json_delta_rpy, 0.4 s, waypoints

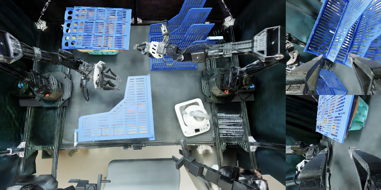R 144 -10 201, 40 85 -35, 22 -46 -86, 38. L -26 77 181, -49 -87 -3, -42 26 -87, 45. Camera -231 -23 862, 22 -1 -98, -3 -100 1

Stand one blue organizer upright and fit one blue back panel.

{"right": {"position": {"x": 27.1, "y": 9.2, "z": 10.4}, "rotation": {"roll": 8.1, "pitch": 1.4, "yaw": -12.2}, "grip": 0.50}, "left": {"position": {"x": -69.6, "y": 25.9, "z": -22.5}, "rotation": {"roll": -17.9, "pitch": -26.4, "yaw": -16.6}, "grip": 0.49}}
